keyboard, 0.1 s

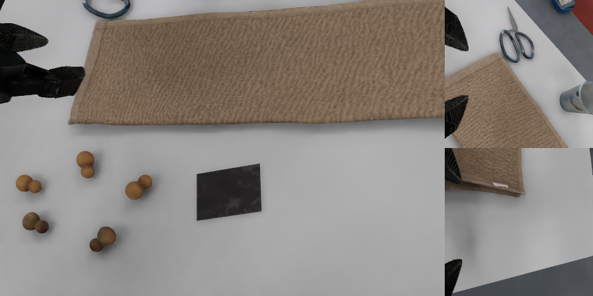R 316 675 331, 0 84 54, 99 9 -13, 95. L -486 618 468, 12 85 52, 70 30 -65, 63. Camera 710, -36 84 41, 92 39 0

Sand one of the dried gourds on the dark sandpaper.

L> a6 r2 s7 k1 e3 j2 x1
